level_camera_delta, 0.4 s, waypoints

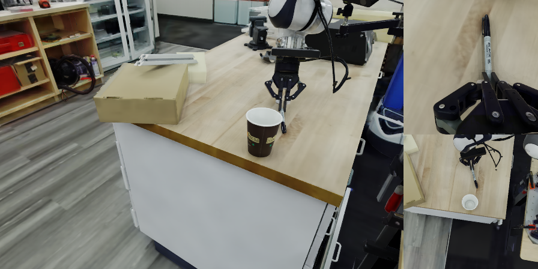R 258 416 758, -10 86 -50, -98 0 20, 10. Camera 435, -1 56 83, 100 1 0

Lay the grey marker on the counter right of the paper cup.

R500502500500500500495
